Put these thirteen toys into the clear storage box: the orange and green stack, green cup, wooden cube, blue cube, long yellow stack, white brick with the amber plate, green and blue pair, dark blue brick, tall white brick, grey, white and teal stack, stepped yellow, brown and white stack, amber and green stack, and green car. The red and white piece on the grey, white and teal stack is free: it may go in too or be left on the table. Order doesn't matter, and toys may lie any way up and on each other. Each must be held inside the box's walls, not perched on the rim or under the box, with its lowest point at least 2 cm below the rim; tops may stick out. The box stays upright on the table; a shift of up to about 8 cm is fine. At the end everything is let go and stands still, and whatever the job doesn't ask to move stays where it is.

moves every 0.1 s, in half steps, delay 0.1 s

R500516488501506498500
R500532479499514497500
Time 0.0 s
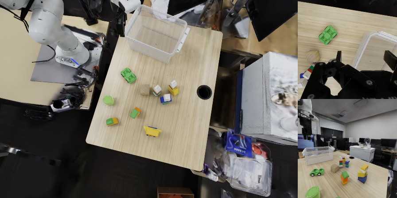C577 R469653375492600499508502600088e356569387

R500554463500522496500
R501572453501530494500
R501582445499534493500
R500586443498536495500
R500586443498536495500
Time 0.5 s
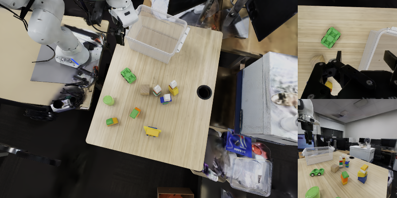C577 R469664367495600500524501597088e358568388

R500584443498536495500
R501584441498536495500
R500580443497534496500
R500580443497534496500
R500582443497534496500
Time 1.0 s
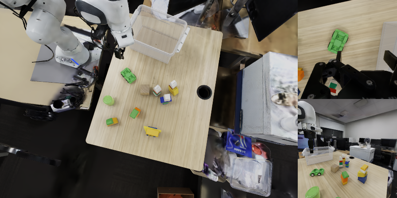C577 R469680357498600501544500590088e365566388

R501578445497534496500
R499580444497534498500
R502580444497534498500
R501578445497532498500
R501572450498530499500
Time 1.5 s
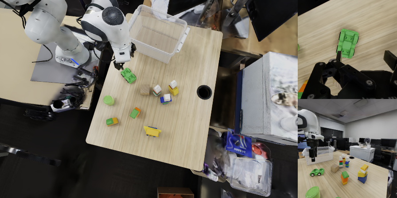C577 R469694348500600501562500579088e376565385

R501562457497526501500
R502550464497522501500
R503532474498516499500
R504524477498514499500
R506518478498512499500
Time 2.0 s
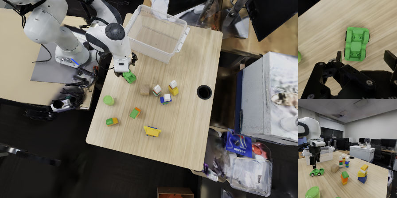C577 R468703342499600500571501571088e385565382

R505518480500512500500
R506518481500510500500
R506514481500510500500
R508514482499510497500
R510514483499510497500
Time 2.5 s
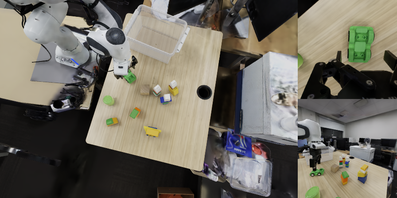C577 R468706340499600500574501567088e388565380

R509512484501508498500
R507508488501506498500
R509504489
R509500491
R511498492
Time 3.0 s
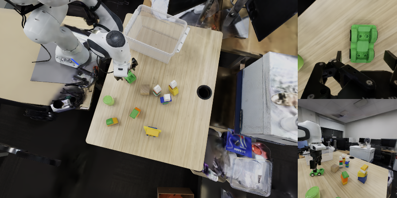C577 R468708339499600500575501566088e390565379

R510498494
R510498494
R507498495
R505500496
hold
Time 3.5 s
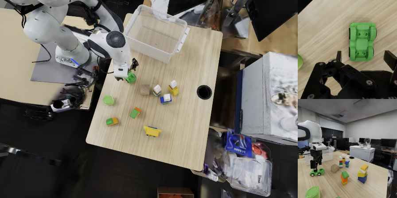C577 R469708338500600500576500565088e391565379

hold
hold
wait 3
R502516501
R504534500
R503546502
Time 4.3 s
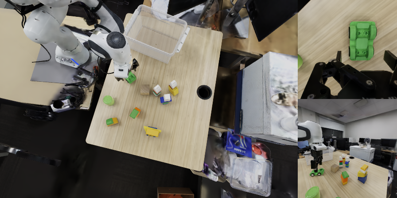C577 R470709338500600500577500564088e393566378

R501554503
R502546505
R501534507
R502520508
R504508509
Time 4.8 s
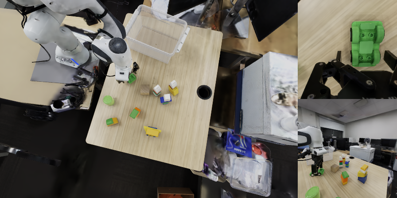C577 R469716337500600500577500563088e399567376

R506502510
R506498510
R506498510500496500460
R506498510500496500460
R504500509500496500460
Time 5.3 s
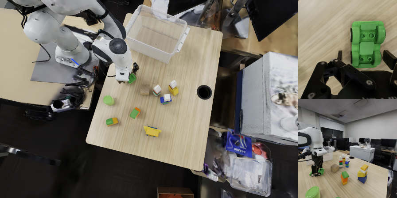C577 R469717337500600500577500564075e400567376

R503500506500498500460
R501500503500498500460
R499500502500500500460
R497500501500500500460
R497500501500500500460
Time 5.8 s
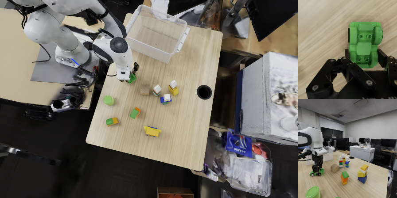C577 R470717338500600500576500565061e399567377

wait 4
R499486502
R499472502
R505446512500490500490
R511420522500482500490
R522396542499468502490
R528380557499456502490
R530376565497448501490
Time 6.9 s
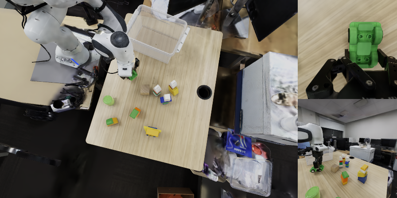C577 R474706343500600501567499574056e392566380

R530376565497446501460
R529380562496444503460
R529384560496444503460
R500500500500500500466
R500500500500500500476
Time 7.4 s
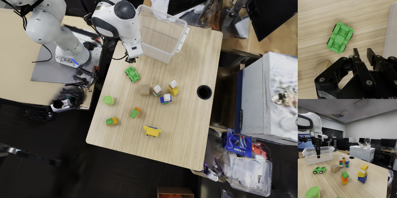C577 R482687357502600502542498591015e381565384

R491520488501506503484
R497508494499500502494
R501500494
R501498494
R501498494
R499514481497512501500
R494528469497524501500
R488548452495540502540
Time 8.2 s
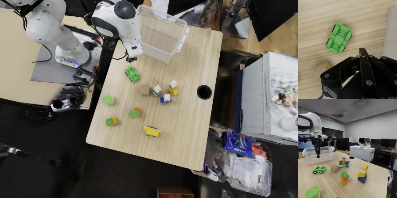C577 R480690355501600502546498589000e382565384

R483562440494548503540
R484554450495540504540
R483550452495538504540
R486544455496536503540
R487540458496534503540
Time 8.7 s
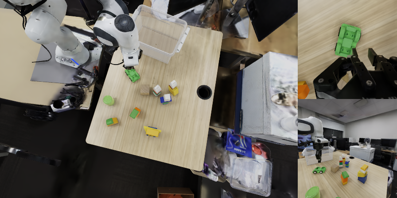C577 R479699348501600501566499575039e388565382

R487536463496530503540
R488532468496526503540
R488526473497522501532
R489522475497520501523
R489520478497518501514
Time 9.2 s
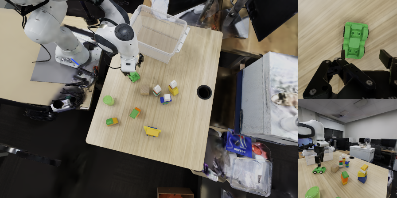C577 R477704343500600501575499566082e393566380

R490518481497516501506
R489518482497516501500
R489518482497516501500
R490514485497512501500
R491510488497508501500
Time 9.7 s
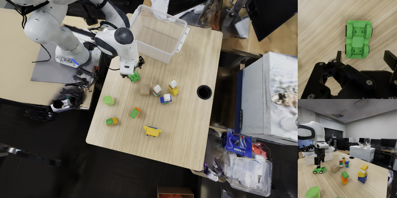C577 R477706341501600500580499560088e395566379

R491508491499506502500
R491506491499506502500
R491504491499506502500
R493504492499506502500
R492504493
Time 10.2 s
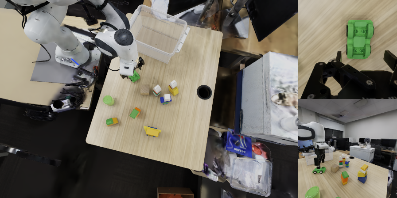C577 R477707340500600500581500559088e395566379

R494502494
R497502498
hold
hold
hold
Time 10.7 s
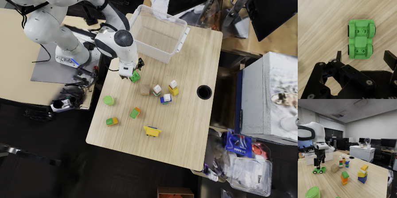C577 R476707340500600500582500558088e396566378

R499514502
R498526503
R498534503
R500530504
R503528504
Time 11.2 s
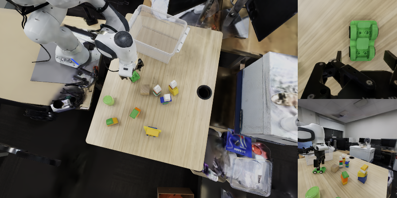C577 R475711340499600500582501558088e398567378

R504522505
R506522506
R506522506
R505516507
R507514508
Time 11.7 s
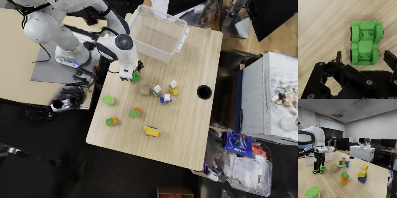C577 R475715339499600499582501558088e401568376

R507514508
R507510508
R507506508
R506504510
R509502509
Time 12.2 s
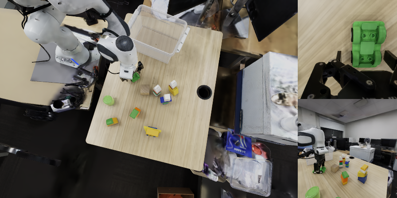C577 R475717339499600499582501558088e403568376

R509500509501498498460
R509500509501498498460
R506500510501498498460
R505500507501498498460
R502502505501500498460
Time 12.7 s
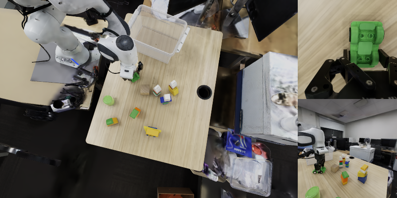C577 R476716340500600499581501558061e403568376

R500502504500500500460
R499502502500500500460
R499502502502500501460
hold
hold
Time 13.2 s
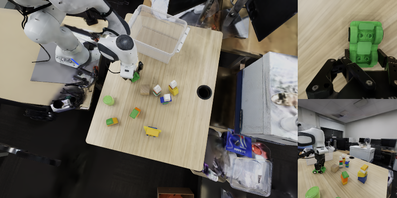C577 R476716340500600499582501558061e403568376

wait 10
R498488503
R500474504500498500490
R504446514500490500490
R508420523500482500490
R519388536500468500490
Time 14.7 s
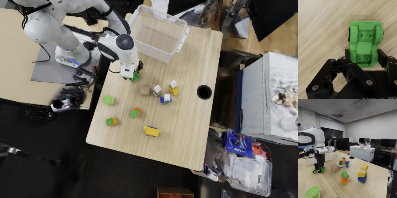C577 R476715342500600500579500561061e400567377

R526368547498456499490
R530358553498448499490
R528358557496446500490
R527360554496444500490
R526364551494444499490
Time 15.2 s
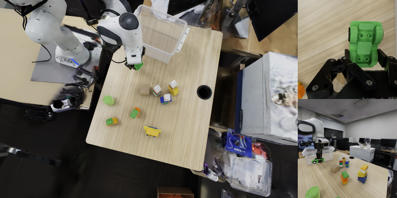C577 R483694355500600502558498582061e388565383

R525374549494444499490
R525382546493444501490
R526408544493444501490
R527430542493444501490
R528454541493446501490
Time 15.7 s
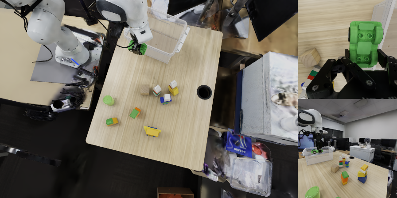C577 R489677368501600502525498597061e380565385

R528470541494446503490
R532478541494446503490
R537484541494446503490
R541486541495446502490
R541488541495446502490
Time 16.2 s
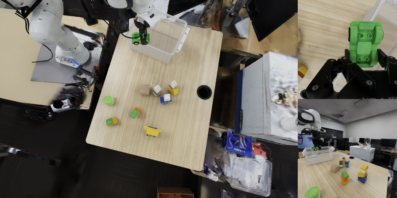C577 R493675380501600502489498599061e382565385

R543486542495446502490
R544486545495446502490
R545488546495446502490
R545490546495446502490
R546496544495446502490
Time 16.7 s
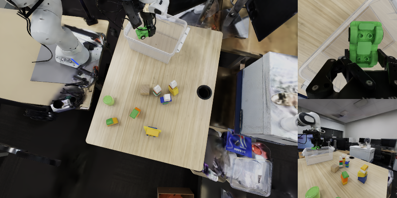C577 R499675392500600501455499589061e388565386

R546500544496446500490
R547506543496446500490
R549508543496446500490
R554510546497446498490
R558512548497444498490
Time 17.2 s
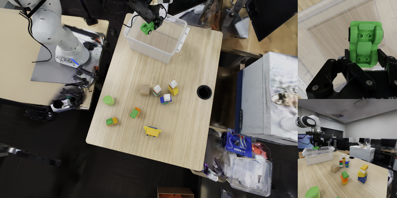C577 R504678403499600501427498568061e396566387

R559524549495444497490
R559536549496446495490
R550556530496460495490
R541572509495476497490
R534580492495486497490
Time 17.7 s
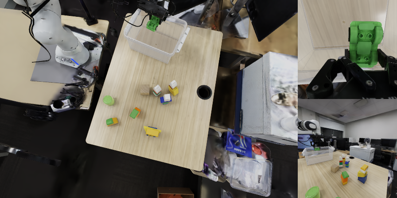C577 R509688414498600502410498544061e406569390

R529582484495494497490
R527582481494496494490
R521578479494498494490
R516570479494498494490
R514554478494498494490
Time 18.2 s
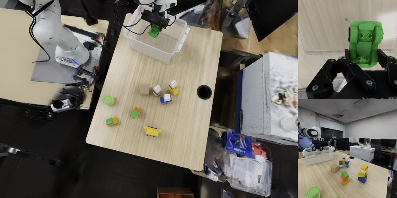C577 R511705415497600502409497542061e416573392

R514542478494498494490
R516530479494498494490
R513522480494498494490
R513516480494498494490
R513506480494498494490
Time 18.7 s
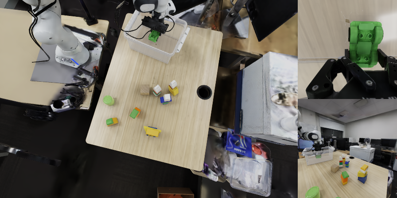C577 R511714415497600502409497541061e422576392

R513504480494500494490
R513504480495500493490
R515506481495500493490
R513506480494500494490
R512508479494500494490
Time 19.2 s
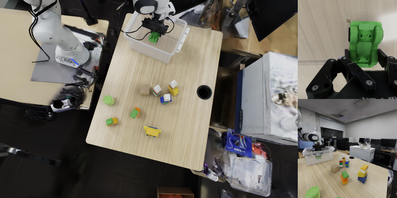C577 R512715415498600502409497541061e423577392

R512510479494500494490
R512510479494500494490
R509510480493500496490
R509510480495500497490
R509510480495500497490
R509510480495500497490
R509510480495500497490
R509510480495500497490
R509510480495500497490
R509510480495500497515
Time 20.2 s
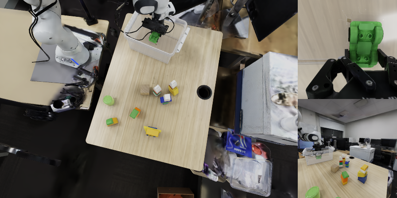C577 R512715415498600502409498541061e423577392

R509510480495500497515
R509510480495500497515
R511506481495500497509
R511498481496502495500
R511492485
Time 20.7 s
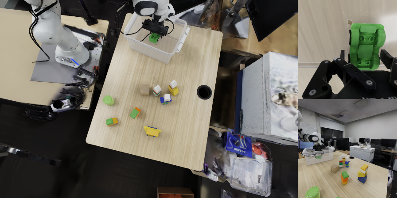C577 R512718413499600500408499540076e425578393

R507488492
R502490497
R500490500
R499490502
R499492502
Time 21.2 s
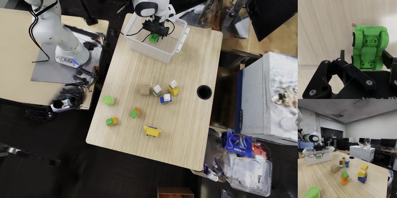C577 R513717412500600499409500541076e424577392

R497474501
R496458500
R495434488499502502500
R493416475499506502500
R497402441500516504500
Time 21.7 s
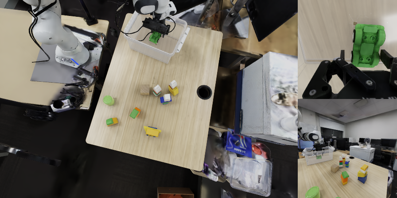C577 R514710411502600499409502542076e420575391

R500394410500524504500
R502392386503530504500
R503392380503532504500
R504394383505532503500
R504396390505534503500
